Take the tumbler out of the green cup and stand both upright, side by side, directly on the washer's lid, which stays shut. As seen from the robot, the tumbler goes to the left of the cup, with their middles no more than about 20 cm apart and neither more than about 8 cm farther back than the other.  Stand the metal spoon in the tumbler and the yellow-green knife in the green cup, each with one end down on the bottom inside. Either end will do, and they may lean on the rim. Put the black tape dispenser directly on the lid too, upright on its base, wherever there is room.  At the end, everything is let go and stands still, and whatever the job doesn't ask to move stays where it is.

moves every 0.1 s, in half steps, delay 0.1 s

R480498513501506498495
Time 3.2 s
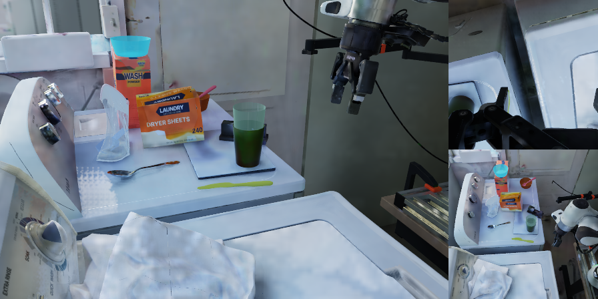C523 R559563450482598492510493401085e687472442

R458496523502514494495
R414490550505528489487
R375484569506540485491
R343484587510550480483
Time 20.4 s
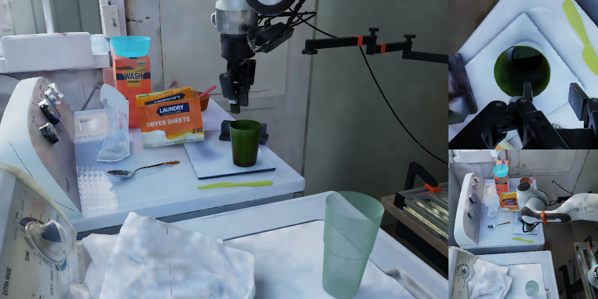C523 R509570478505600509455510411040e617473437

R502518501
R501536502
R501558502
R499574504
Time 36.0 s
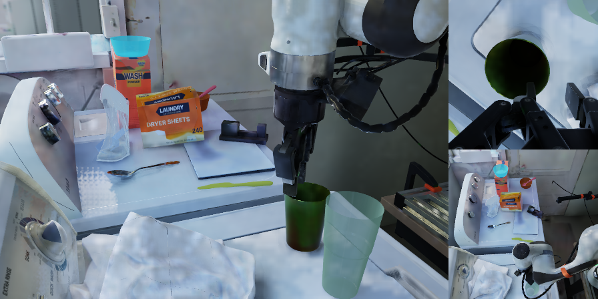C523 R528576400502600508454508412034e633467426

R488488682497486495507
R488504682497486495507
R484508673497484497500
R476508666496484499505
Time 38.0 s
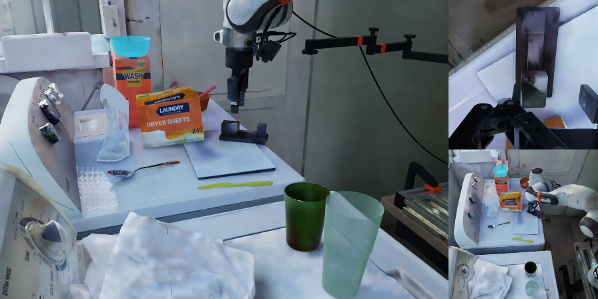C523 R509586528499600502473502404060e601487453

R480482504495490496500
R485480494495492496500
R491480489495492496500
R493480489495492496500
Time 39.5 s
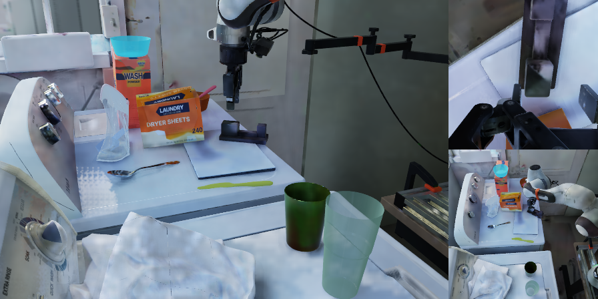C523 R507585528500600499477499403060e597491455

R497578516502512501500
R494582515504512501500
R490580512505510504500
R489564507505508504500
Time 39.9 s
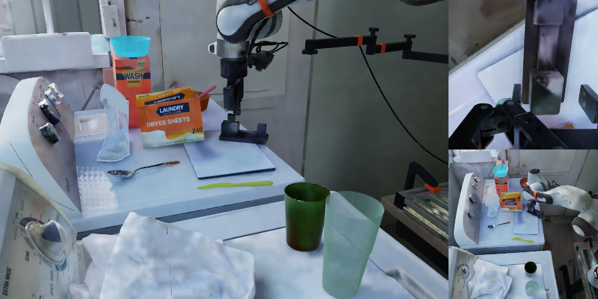C523 R508595529502600498475498403060e595494457

R490548505505506504500
R493526504505506506500
R493510502505506506500
R495500503505506506500
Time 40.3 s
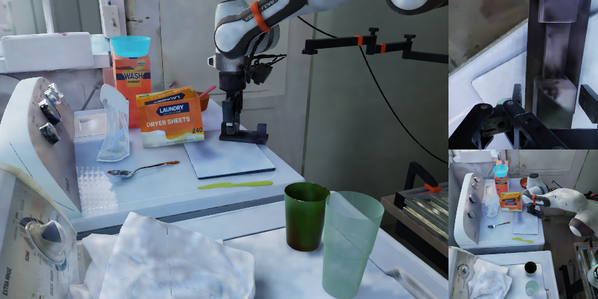C523 R507603530503600498474499403060e592497458

R496498501503504505500
R496498501503504505500
R496498501503504505500
R496498499503504505500
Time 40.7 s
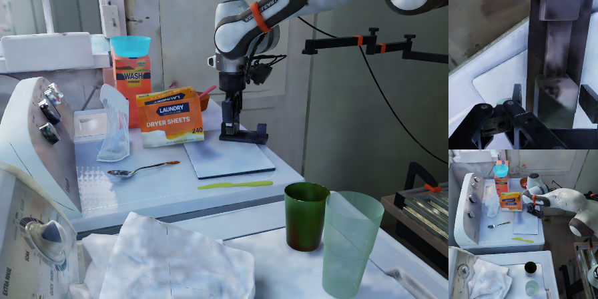C523 R507603530502600499474499404060e592498458

hold
R504498495
R506496495
R505494497
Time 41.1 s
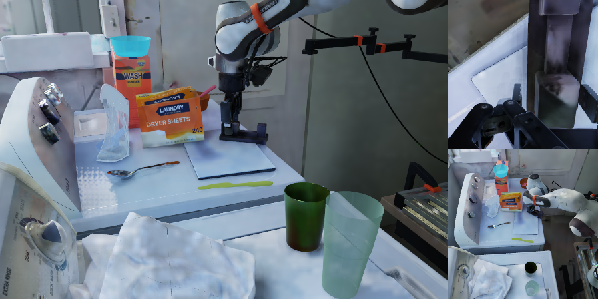C523 R506603530500600500472500404060e593497458

R504494499
hold
hold
hold
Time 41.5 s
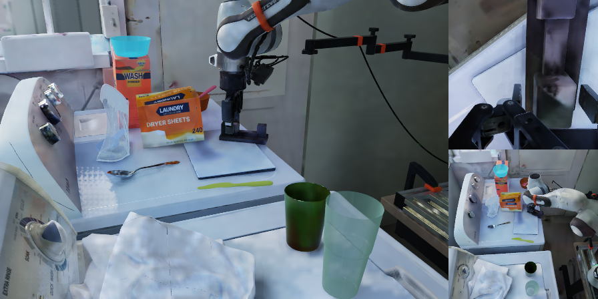C523 R506602530500600500472499404060e593496457

hold
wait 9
R498502501501500498460
R498502501501500498460
R498502501500500500460
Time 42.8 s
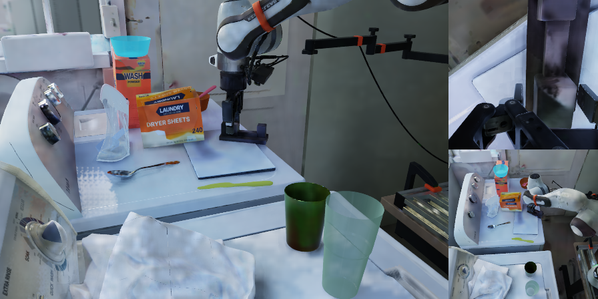C523 R507602530500600500472500404053e593496457

R498502499500500500460
R498502501500500500461
R501498502500502500465
R501478502500502500465
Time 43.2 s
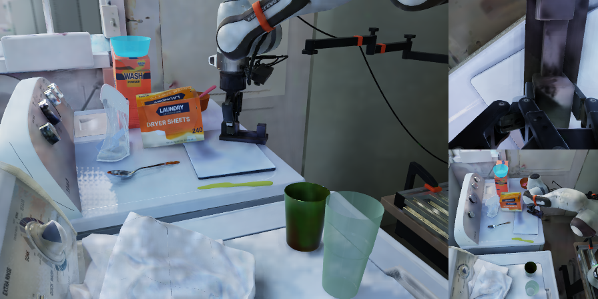C523 R506602530500600500472500404036e594496457

R501458502500502500465
R501434502
R501410502
R504406499
R510412495
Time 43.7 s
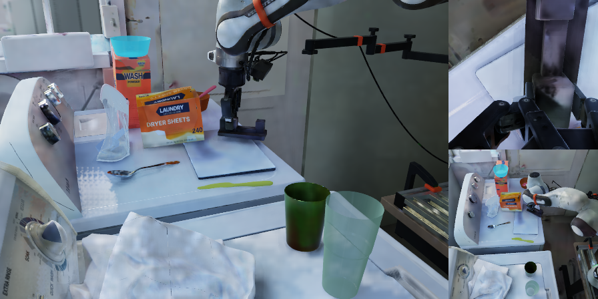C523 R505598531499600501473501404036e594495457

R512436493
R512456493
R512470493
R512476495
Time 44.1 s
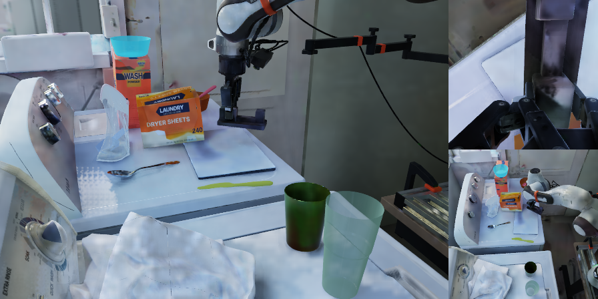C523 R505592531498600501473500404036e596493457

R510476495
R510476495
R507476496
R505480497
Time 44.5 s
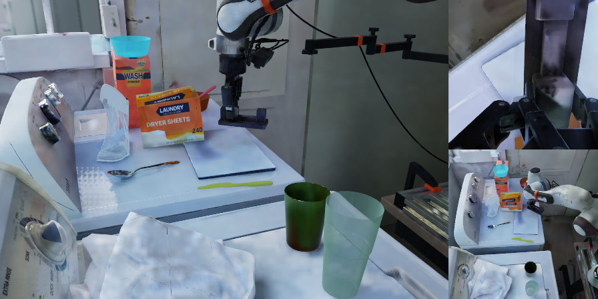C523 R506591531500600500472500404036e596493457

R503486497
R501494496
hold
R499506498
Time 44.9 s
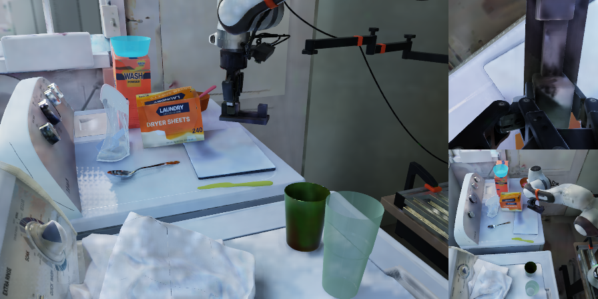C523 R507588530500600500471499404036e597492456

R499506498
R500506500
R501506502
R501506502
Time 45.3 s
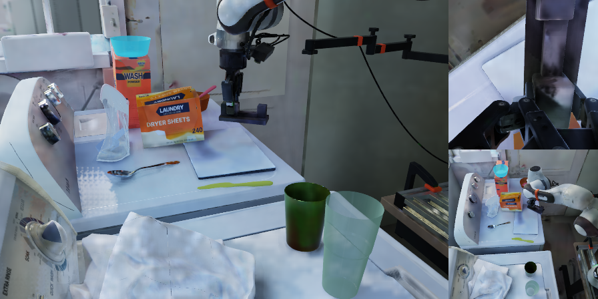C523 R506588530500600500472500404036e597492456

R501506502
R499504502
hold
hold
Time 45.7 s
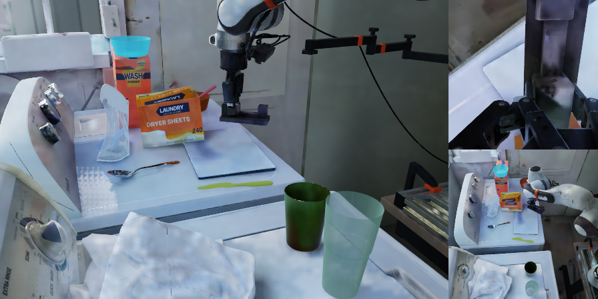C523 R507588530501600500471500404036e597491456

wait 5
R498480491502498501490
R500460479502496501490
R504420451500492500490
R509382426500490500490
R521360394498488499490
R532352370496486501490
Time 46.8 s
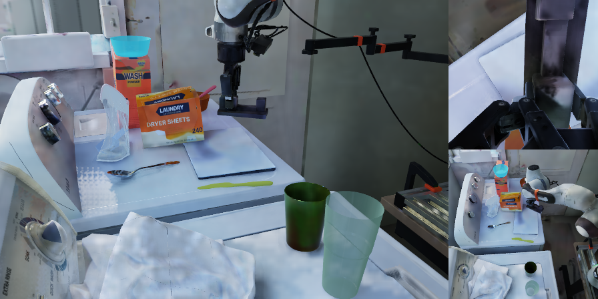C523 R505580525500600502476502403036e599488453

R543370346494486500490
R549392333494486498490
R555424320494484498490
R553448313494484498490
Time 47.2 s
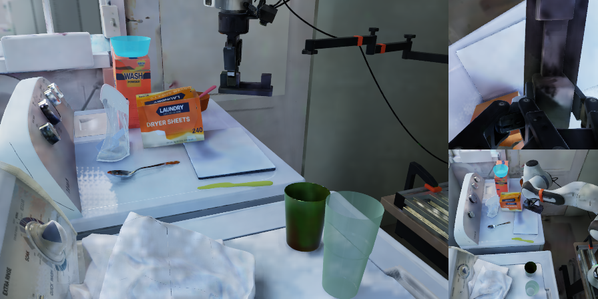C523 R506560506500600502483502401036e610478445

R555470308494484498490
R555484308496486499490
R554490310498486499490
R551494313499486502490
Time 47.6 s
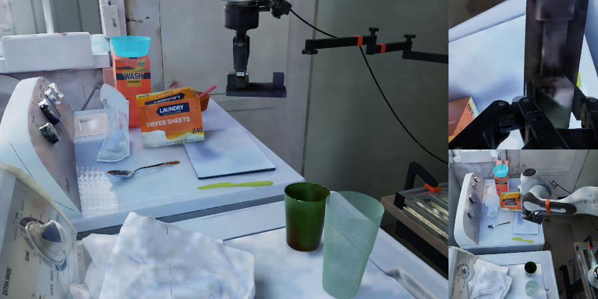C523 R511556478502600500491501400036e622471438

R546494317499486504490
R543492321498486506490
R540492324500486506490
R539492326500486506490
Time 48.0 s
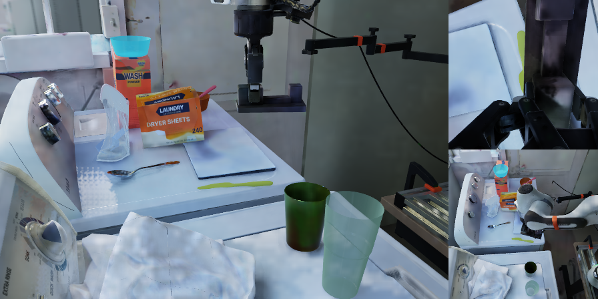C523 R516556450503600500499500400036e631467434

R537492325500486506490
R536492327500488506490
R534492329501488504490
R531492330501488504490
